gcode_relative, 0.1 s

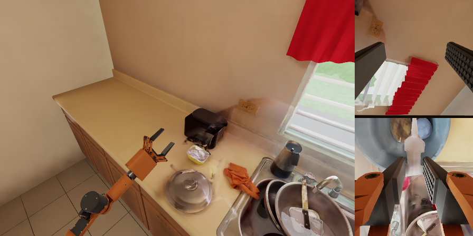R 169 -927 216, 1 -1 -100, -76 65 -1, 21. L 561 37 300, 72 -63 29, 8 49 87, 71. Base. Camera 49 -1 761, 81 0 -59, 0 -100 0

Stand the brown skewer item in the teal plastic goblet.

T1 G91 G1 X-0.5 Y0.3 Z-1.0 A0.0 B0.3 C0.1 S0.0
T2 G91 G1 X0.0 Y0.0 Z0.0 A0.0 B0.0 C0.0 S72.6
